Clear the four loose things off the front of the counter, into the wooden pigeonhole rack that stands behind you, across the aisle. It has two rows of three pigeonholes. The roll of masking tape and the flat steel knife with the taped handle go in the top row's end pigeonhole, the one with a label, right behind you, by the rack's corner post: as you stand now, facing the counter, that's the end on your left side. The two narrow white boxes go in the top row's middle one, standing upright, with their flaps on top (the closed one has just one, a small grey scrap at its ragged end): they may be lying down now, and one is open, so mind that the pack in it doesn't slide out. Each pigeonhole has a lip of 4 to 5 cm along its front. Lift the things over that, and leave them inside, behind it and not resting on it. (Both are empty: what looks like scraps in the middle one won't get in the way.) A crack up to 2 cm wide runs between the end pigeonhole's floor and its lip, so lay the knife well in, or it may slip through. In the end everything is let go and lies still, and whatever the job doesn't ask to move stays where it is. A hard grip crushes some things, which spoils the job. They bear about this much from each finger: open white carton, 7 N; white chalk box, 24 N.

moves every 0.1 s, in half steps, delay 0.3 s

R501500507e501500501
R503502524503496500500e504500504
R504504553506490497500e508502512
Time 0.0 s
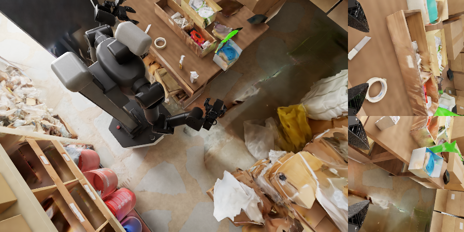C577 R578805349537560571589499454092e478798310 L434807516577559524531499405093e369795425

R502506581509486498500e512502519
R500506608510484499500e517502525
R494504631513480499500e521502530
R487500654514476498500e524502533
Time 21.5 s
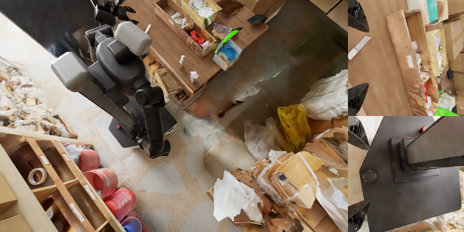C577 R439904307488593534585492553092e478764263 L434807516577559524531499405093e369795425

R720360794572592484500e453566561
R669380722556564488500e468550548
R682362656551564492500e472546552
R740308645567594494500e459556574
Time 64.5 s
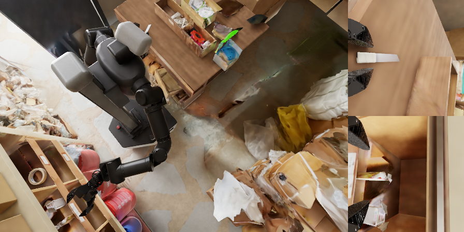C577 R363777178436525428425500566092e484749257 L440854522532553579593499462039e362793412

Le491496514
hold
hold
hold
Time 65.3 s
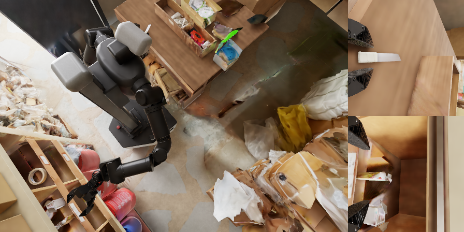C577 R363777178436525428425500566092e484749257 L440855522533552579592500462039e361793414

L499506499e492496512
L499506496
L499506496
L499506496
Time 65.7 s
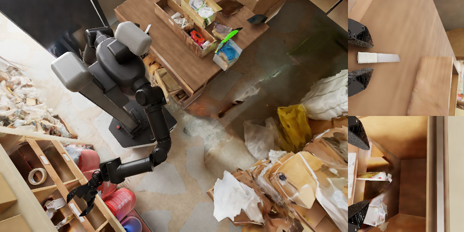C577 R363777178436525428425500566092e484749257 L440855522532552579593500462039e361792414

L499506496
L499506496
L497502497
L497500497
L499500499499500501476
L499500499499500501476e492496509
L497500500499498501482
L499502499500500500493
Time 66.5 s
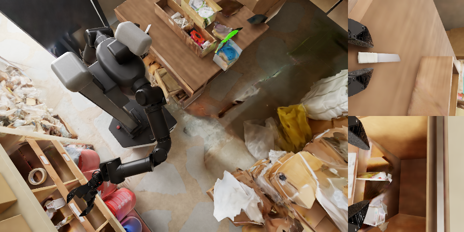C577 R363777178436525428425500566092e484749257 L440855522533552579592500462036e360792415

L500502500500500500495
L500502500500500500495
L500502500500500500495
L500498500500500500505
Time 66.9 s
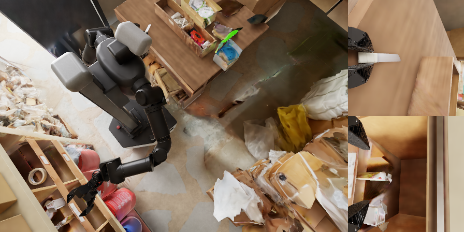C577 R363777178436525428425500566092e484749257 L440854522532553579593500462021e359792415

L500496500
L494478500
L490460504e474484513
L478438514e462476515
L469424522
L455416524
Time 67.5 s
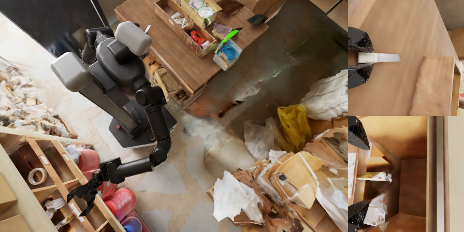C577 R363777178436525428425500566092e484749257 L439854521532554578593500462021e359791415

L449410527
L468438521
L491468514
L504488504
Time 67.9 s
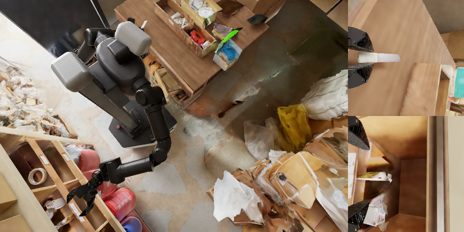C577 R363777178436525428425500566092e484749257 L432843523532555577592500462021e351786417

L505488503
L507486505
L504490504
L501494504
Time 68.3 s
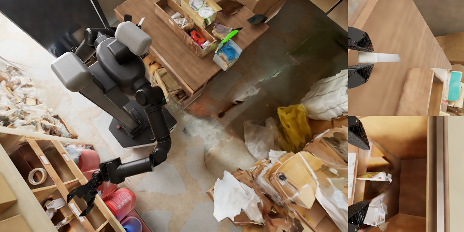C577 R363777178436525428425500566092e484749257 L428837525532554578593500462021e347783417

L501496501
hold
hold
hold
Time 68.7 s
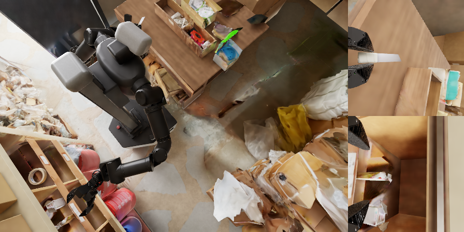C577 R363777178436525428425500566092e484749257 L428836525532553578593500462021e347783417

hold
L506496500503504500500e497496505
L521486503511516503500e485486519
L543478497519532510500e471470537
L569476478526552514500e462454553
L594480443530572516500e456438568
L608498390530588519500e459424580
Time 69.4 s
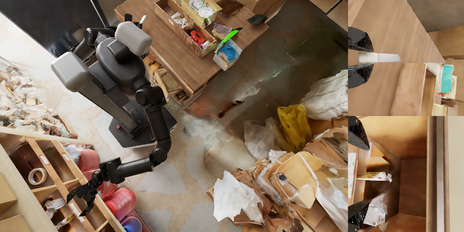C577 R363777178436525428425500566092e484749257 L432832526538548579589504455021e345780420

L605526323527606524500e468416590
L576558255520620528500e480410595
L517586201510630532500e496408600
L435600169498636537500e513412598
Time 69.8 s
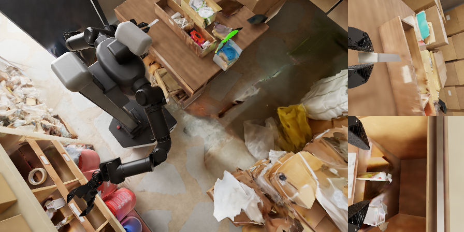C577 R363777178436525428425500566092e484749257 L454827510574537556550527417021e337768435

L432566306496576525500e511450557
L387556319494574524500e520454552
L311552261490608531500e533444570
L354538346490568525500e524462545
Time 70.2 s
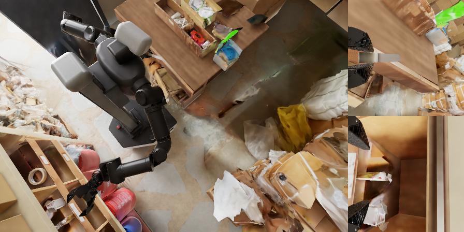C577 R363777178436525428425500566092e484749257 L455840452584551484462534414021e337751454

L344518385489560523500e526470538
L295506372486578526500e534466544
L296498398486570526500e534470542
L373494450491540516500e523482525
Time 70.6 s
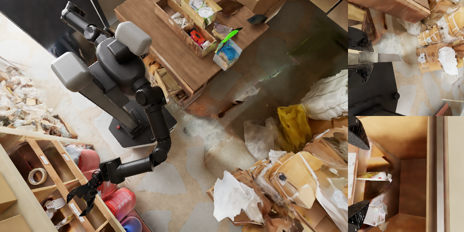C577 R363777178436525428425500566092e484749257 L427848416552561440417520448021e342742464

L448498484497514505500e509494510
L485502498
L496502501
hold
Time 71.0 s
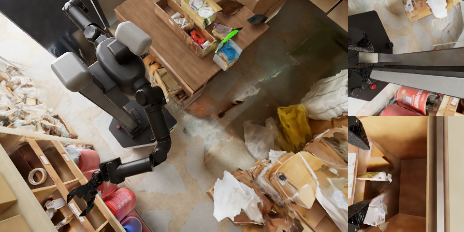C577 R363777178436525428425500566092e484749257 L395847399517560421402506483021e347738470

hold
L488504495500502503500e493504493
L459512478500506508500e487508485
L422520452498508515500e479510479
L382522425497512521500e473514470
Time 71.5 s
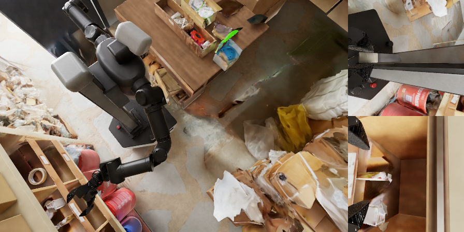C577 R363777178436525428425500566092e484749257 L395847399516560421401506484021e347737470

L354518400494516524500e465516461
L330502373491520526500e462518451
L317484352490526528500e458518444
L314460334484528527500e457518434
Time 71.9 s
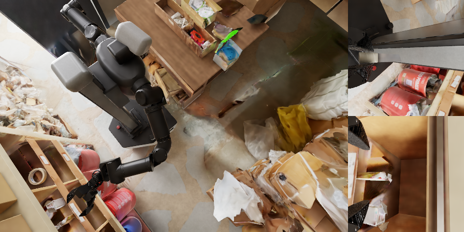C577 R363777178436525428425500566092e484749257 L375852388502560420400494493021e342740465

L325432319480530523500e457518428
L338414318481532517500e460516425
L359392315479532513500e465512422
L381376319477530507500e468510419
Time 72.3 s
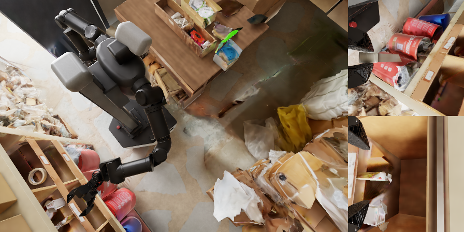C577 R363777178436525428425500566092e484749257 L336848359473553419404476516021e334743453

L409366329474528501500e473508419
L434364345476526494500e478504421
L460366359478522490500e482502425
L479372377481518488500e487500431
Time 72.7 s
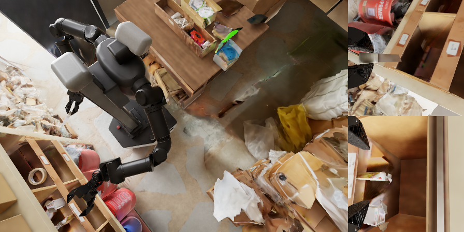C577 R363777178436525428425500566092e484749257 L308828324450540423413474542021e327745438

L495384395482514486500e491498439
L505396412484510485500e494498449
L512416433488506487500e495498459
L511438452492504491500e497498470
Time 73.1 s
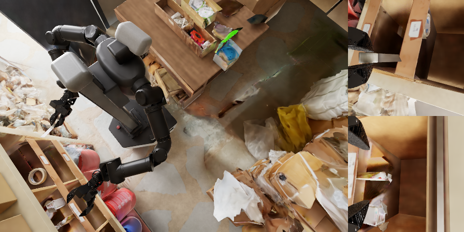C577 R363777178436525428425500566092e484749257 L300804299441535427420488559021e324746424

L509464471495500494500e500498482
L505482488e499498493
L502496496
hold
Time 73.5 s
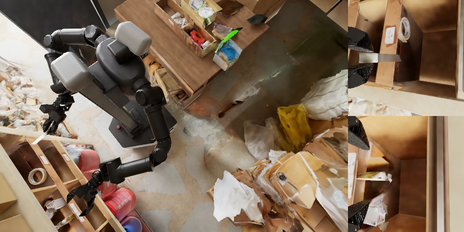C577 R363777178436525428425500566092e484749257 L302789287441535428422499563021e323745416

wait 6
L496500496e499500496
L488502487e499502487
L475504472500500503500e500502476
L461506460e502504463
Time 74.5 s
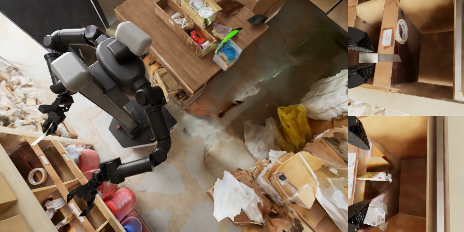C577 R363777178436525428425500566092e484749257 L302788286441535427422500563021e323745415

L453508451e504504453
L445508444503500503500e506504447
L440506438e508502440
L436502437e511500434
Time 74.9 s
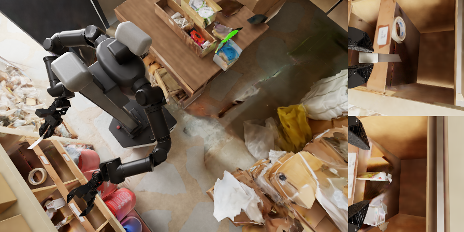C577 R363777178436526428425500566092e484749257 L296789279441535427422500562021e323746410

L437502438e515500433
L440502441e519500432
L444502446e522498432
L449500452e523498436
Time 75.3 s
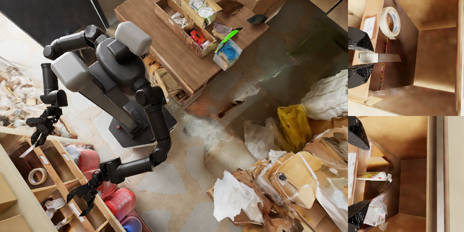C577 R363777178436526428425500566092e484749257 L284791266442535427421498562021e325746398

L454498458501502499500e525496440
L461498465500504497500e524496446
L469496471e523496453
L479498479500502497500e519496464
